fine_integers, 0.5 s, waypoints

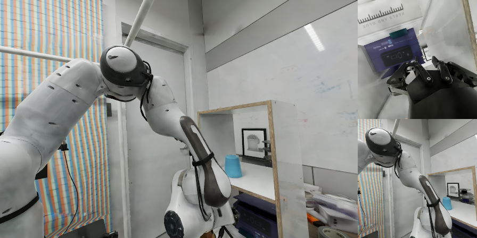R 638 -87 -113, 93 20 -31, -9 94 34, 50. Camera 153 -453 247, 56 83 4, 83 -56 -7
63758,-8710,-11292,1496,18948,3938,4987

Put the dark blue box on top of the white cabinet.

63246,-8765,-11082,-1825,18999,1296,4978
